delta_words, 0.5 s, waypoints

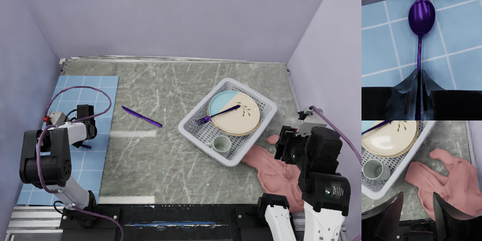R 328 681 330, 8 57 82, 99 1 -10, 46. L -439 928 461, -79 58 19, 25 2 97, 6. Camera 961, 1 86 52, 100 -2 0

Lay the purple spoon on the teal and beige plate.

R right 0 tipaway 0 close 1 L right 140 up 51 away 19 cw 33 tipright 1 close 6
